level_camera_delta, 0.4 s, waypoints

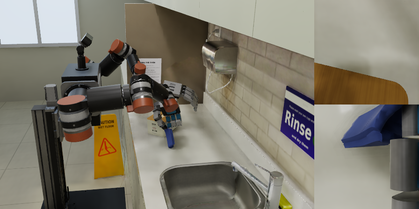R 56 757 1647, 8 75 -66, -71 -42 -56, 0, tips -97 -78 126, -87 -93 122, -50 -87 90, -26 -103 88. L 117 718 1897, -1 92 40, 94 -12 30, 144, tips -103 34 147, -157 205 127, -125 219 128, -95 235 127. Camera 840, 0 34 94, 100 0 0

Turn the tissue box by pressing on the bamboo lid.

R496500499500500501500t500500500i500500500m500500501 L501500498500501500501t500500500i500501500r500500500
